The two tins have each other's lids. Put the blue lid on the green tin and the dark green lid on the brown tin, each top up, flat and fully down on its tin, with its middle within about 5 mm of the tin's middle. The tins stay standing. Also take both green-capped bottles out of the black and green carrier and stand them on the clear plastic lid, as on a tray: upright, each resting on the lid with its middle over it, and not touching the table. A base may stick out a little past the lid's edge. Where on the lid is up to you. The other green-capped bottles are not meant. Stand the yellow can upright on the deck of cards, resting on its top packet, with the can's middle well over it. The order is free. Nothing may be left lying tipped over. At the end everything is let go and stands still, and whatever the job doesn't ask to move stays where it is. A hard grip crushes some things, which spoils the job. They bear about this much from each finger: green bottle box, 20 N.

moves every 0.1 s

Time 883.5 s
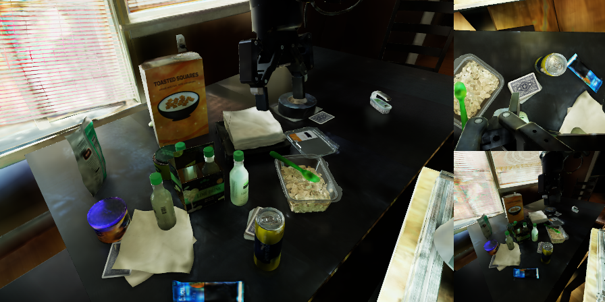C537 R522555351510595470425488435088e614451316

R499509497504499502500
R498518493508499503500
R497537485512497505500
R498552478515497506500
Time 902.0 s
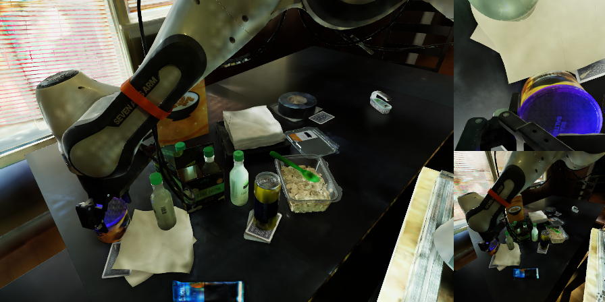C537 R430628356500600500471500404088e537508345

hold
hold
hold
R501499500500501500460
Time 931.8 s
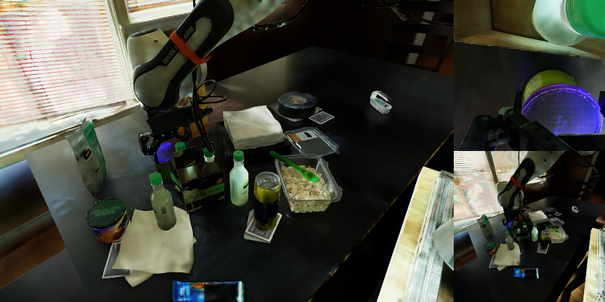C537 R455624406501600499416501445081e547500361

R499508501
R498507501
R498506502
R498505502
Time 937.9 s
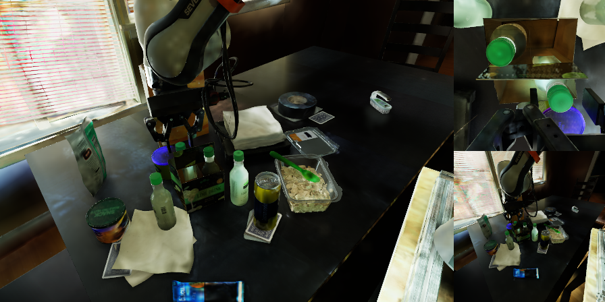C537 R467602390500600500408499462052e560475349

R501508501
R500506500
R500504500
R500503501
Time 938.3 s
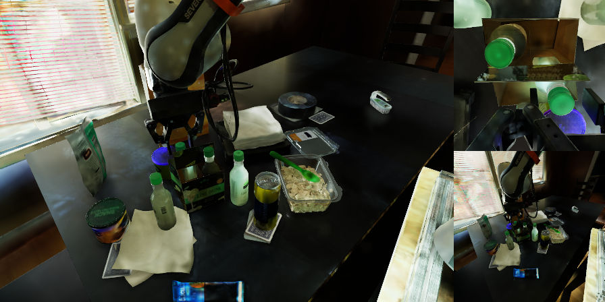C537 R467603390500600500408499462052e560475349

R500503501
R501503501
R501503501
R500503501
R500502501
hold
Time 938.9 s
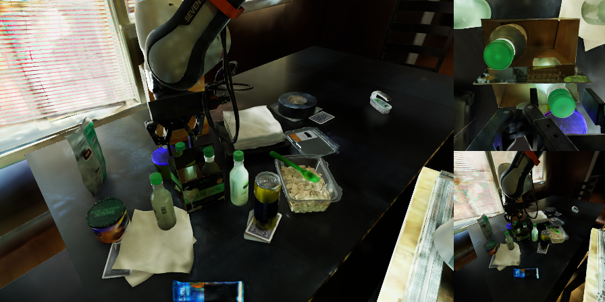C537 R467604390500600500408500462052e560475349

hold
hold
hold
R500499501500500500460
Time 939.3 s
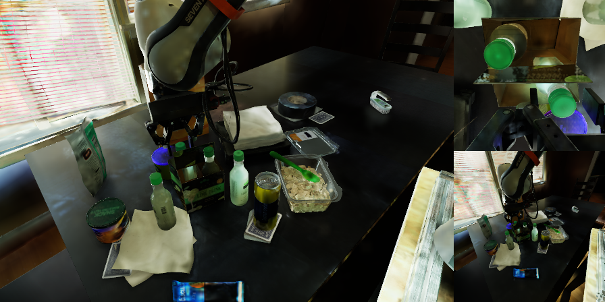C537 R467604390500600500408500462051e560476349

R500499500500500500460
R500499500500500500460
R500500500500500500461
R500500500499500500471
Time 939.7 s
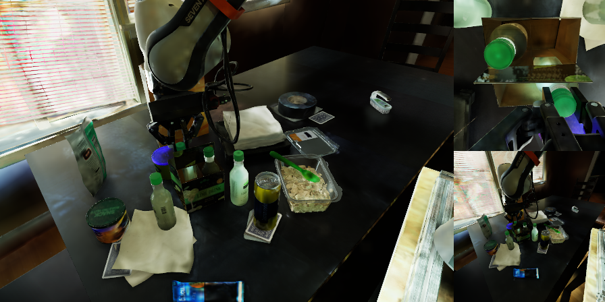C537 R467604390500600500408500462025e560475349

R500500500499500500475
R500492501499500500475
R499484501499500500475
R499468502
R499451502
R501436501
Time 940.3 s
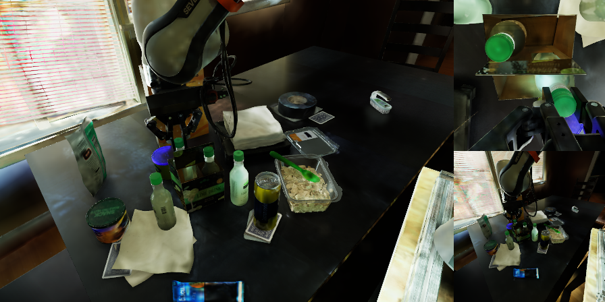C537 R466599391500600501408500462025e561474349

R502428500
R503424498
R503425496
R504420496
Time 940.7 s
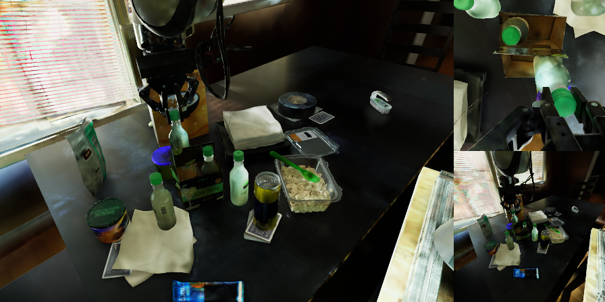C537 R466580392500600503407501462025e567468345

R505414495497499500490
R512410500497499500490
R520408504496498500490
R534418513496498501490
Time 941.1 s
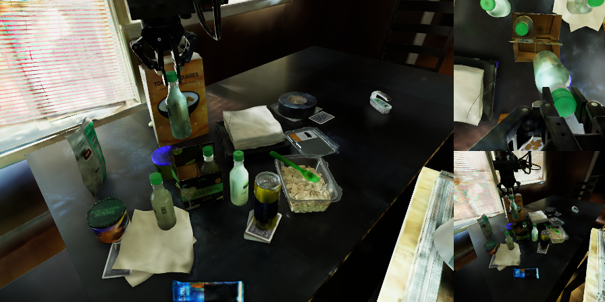C537 R469556394501600503407502464025e574462341

R545428521496498501490
R559450530496497501490
R568467535496497501490
R575488536496497501490
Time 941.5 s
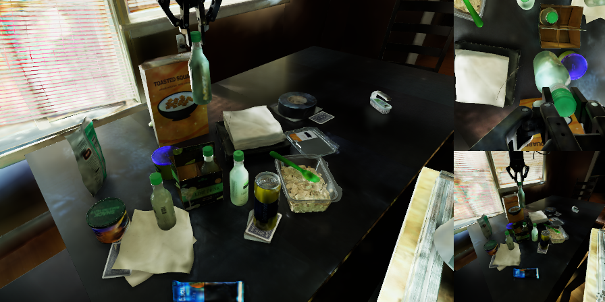C537 R485541407501600503407502464025e584457339

R578502534496497501490
R577513532496497501490
R573520531497497502490
R569525530497497503490
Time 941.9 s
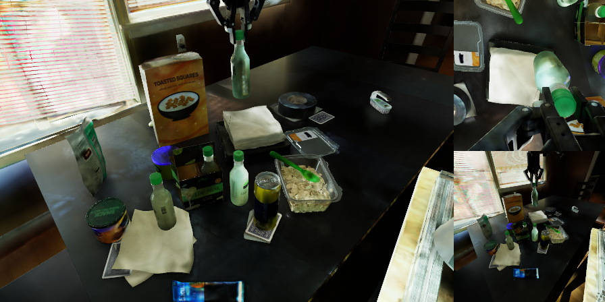C537 R509546420504600501407504464025e592455339

R566529530498497504490
R564532529498497505490
R562534529499497505490
R561536529499497504490
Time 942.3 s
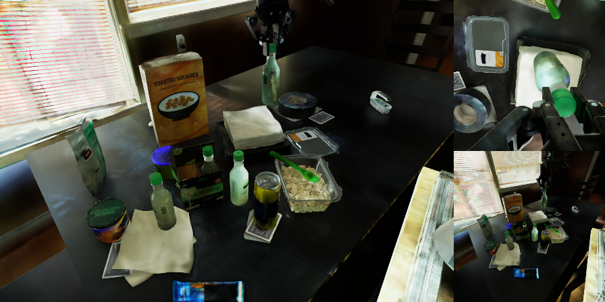C537 R530559432504600501407504464025e596455341

R559538529499497504490
R556541531499497504490
R553544533499497504490
R550549534499497504490
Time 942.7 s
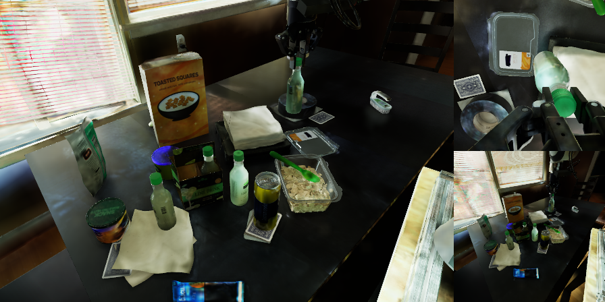C537 R550572442503600500407503464025e597456345

R549551535499497504490
R542550532499498503490
R536547530500498503490
R523537522500498503490
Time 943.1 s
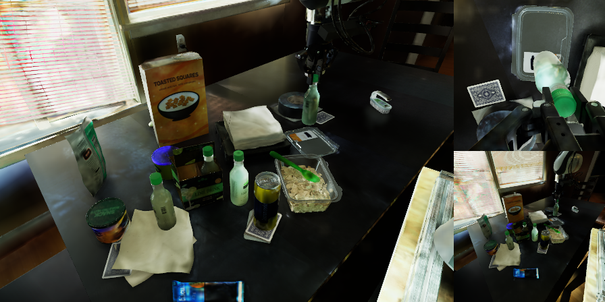C537 R565588451503600500407503463025e595460354

R513529517500498503490
R503514511500498503490
R497503508500498504490
R494496507501498504490
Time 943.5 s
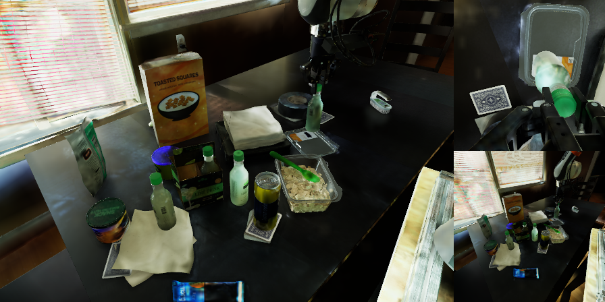C537 R569595452503600499407503463025e593462359

R494493507501498504490
R495493507500498503490
R495493506500498503490
R496494505500499503490
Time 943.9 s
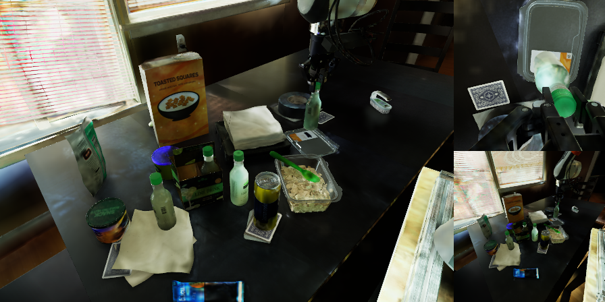C537 R568594454501600500407501462025e593462359

R498497502
hold
R500500498
R499500498
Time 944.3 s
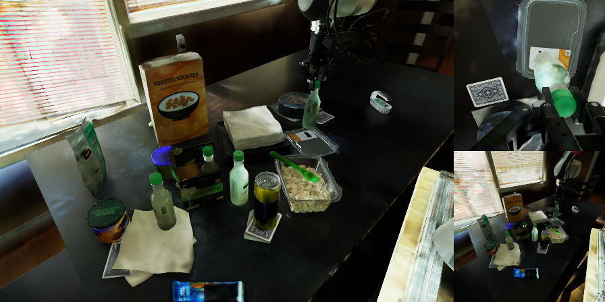C537 R568594455500600500408500462025e594462359

R499500498
R500500498
hold
hold
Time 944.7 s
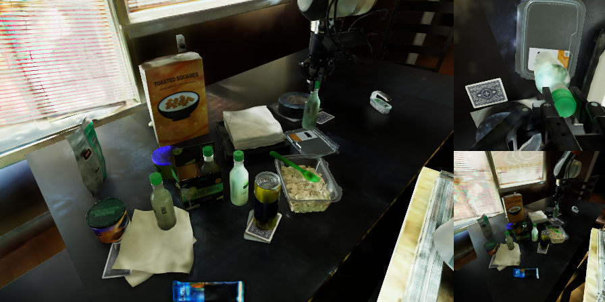C537 R567594454500600500408500462025e594462359

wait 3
R496506499
R493512498
R492514498
R494518499
R496519501
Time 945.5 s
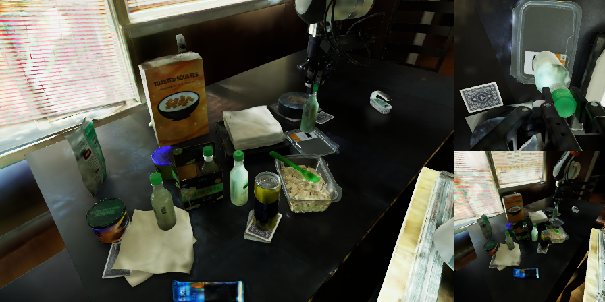C537 R566596453500600498408499461025e593463360

R497518504
R498514505
R498513505
R498513505
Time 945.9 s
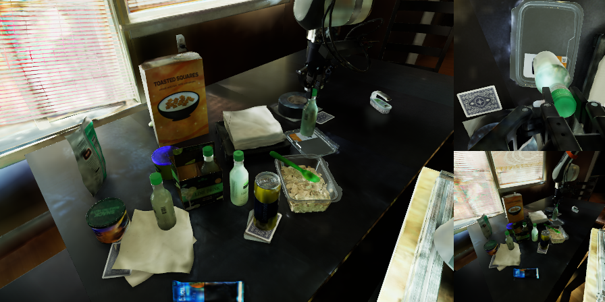C537 R566600452500600498408499462025e592464362

R498511505
R498511505
R499511505
R499510505
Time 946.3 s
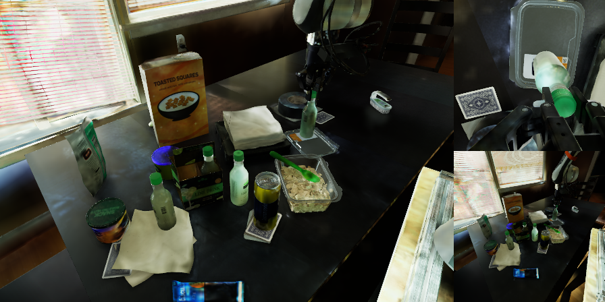C537 R566601452500600498407499462025e591465362

R499509505
R499508505
R499506505
R499505505
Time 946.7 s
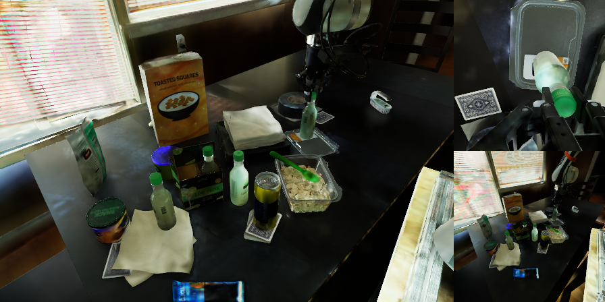C537 R566602452500600498407499462025e591465363

R499505505
R499505505
R499505504
R499504502
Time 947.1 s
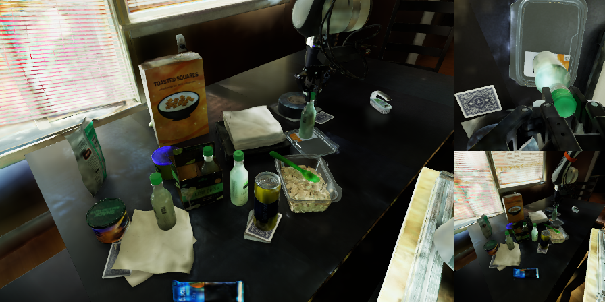C537 R565603453500600500407500462025e591466363

R500502501
hold
hold
hold
hold
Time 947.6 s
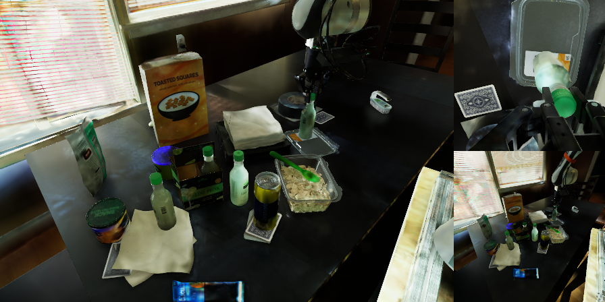C537 R565604454500600500408500462025e590466364

R500499500500500500527
R500499500500500500527
R500499500500500500527
R500500498500500500519
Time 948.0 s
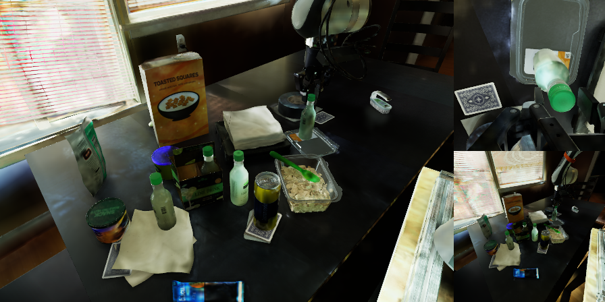C537 R565603454500600500408500462048e590466364

R501492497499500499510
R501483496
R497472492
R494464488
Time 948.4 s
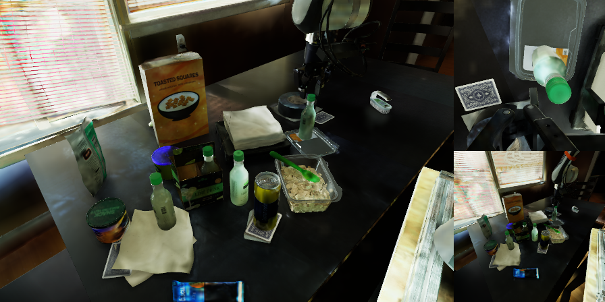C537 R564600455499600501408499462053e591465362

R481466474
R469471461
R455479446
R448486435499501497500
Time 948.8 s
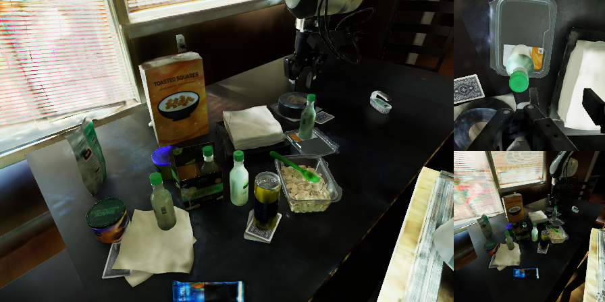C537 R552591447497600501408498461053e592461355

R446490430499501497500
R447492429499501497500
R449493431500502497500
R450494433500502497500
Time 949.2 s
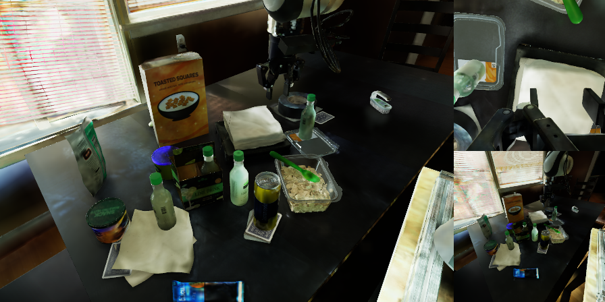C537 R531588429497600499408497460053e590458348

R450496435500502497500
R450498436501502497500
R450499437501502496500
R450501438501502496500
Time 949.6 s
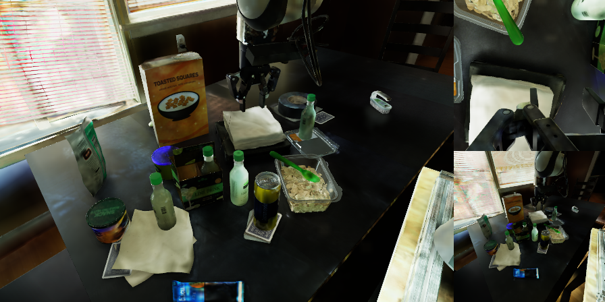C537 R511587410497600499409497460053e587457343

R449502440501502496500
R448503442501502496500
R450506450501502496500
R453510456501503496500
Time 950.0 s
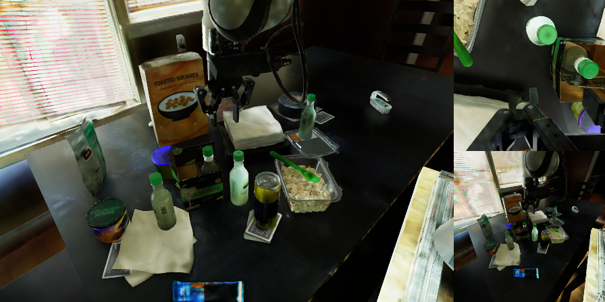C537 R494586391496600499409496460053e583458339

R464514468501503496500
R473517478501503495500
R485515490501502495500
R494511499501502496500
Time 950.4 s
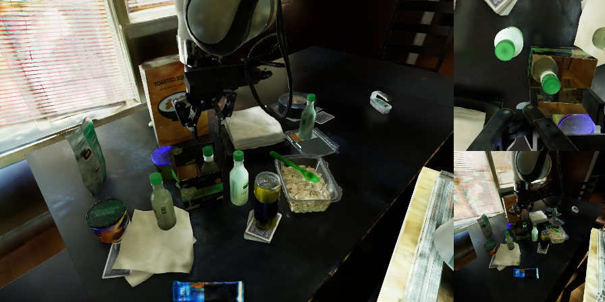C537 R485589383497600499408496460053e578460339

R499508502502502496500
R502506503502502496500
R502505502502502496500
R503505502502502496500
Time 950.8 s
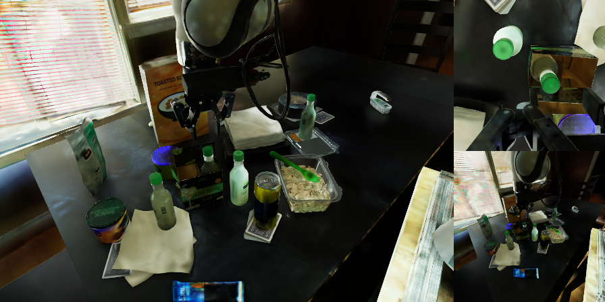C537 R485589384498600499408497461053e577461340

R502505501501501497500
R501504500
R500502500
R500501501
